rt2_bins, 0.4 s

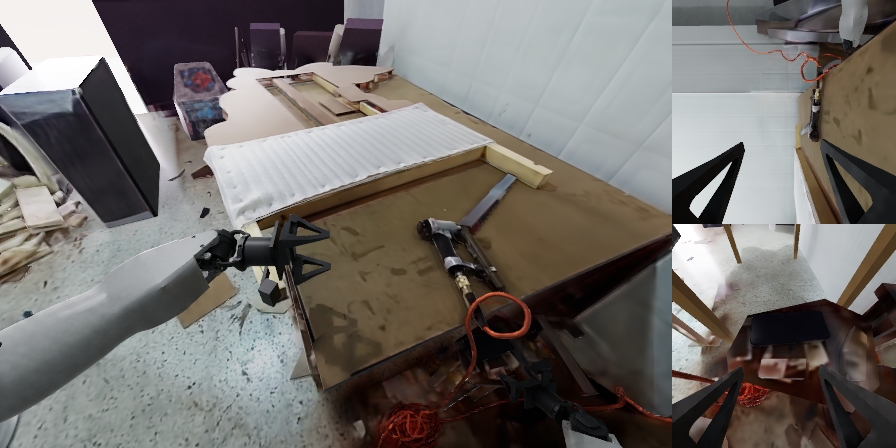R 409 -521 -370, 79 17 -59, 20 -98 -1, 88. L 470 79 165, -1 -100 1, 0 -1 -100, 89. Base. Camera 156 58 545, 72 0 -70, 0 -100 0

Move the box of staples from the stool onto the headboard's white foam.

0 129 126 120 128 126 127 1 128 128 128 128 128 128 1 128 128 128
